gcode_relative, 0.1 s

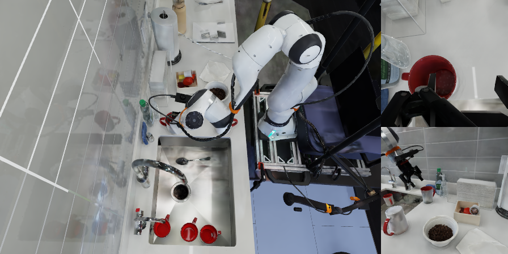R 489 57 170, 17 -52 -83, -98 3 -22, 74. Camera 419 673 1262, 3 -45 -89, -100 -7 0

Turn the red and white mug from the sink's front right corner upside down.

G91 G1 X0.5 Y2.0 Z-3.9 A-3.8 B-0.3 C1.2 S87.6
